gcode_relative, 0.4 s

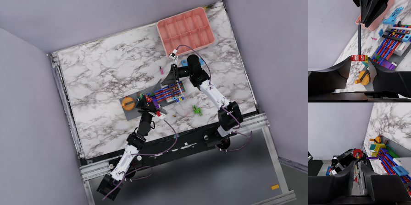R 381 -46 226, 13 98 -13, 17 -16 -97, 19. L 314 58 210, 83 -53 -20, -53 -60 -60, 50. Camera 228 49 1462, 5 -1 -100, -29 -96 0

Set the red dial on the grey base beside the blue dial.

T1 G91 G1 X-1.4 Y-8.2 Z1.1 A-0.1 B-0.1 C0.1 S19.0
T2 G91 G1 X0.0 Y0.0 Z0.0 A0.0 B0.0 C0.0 S9.1
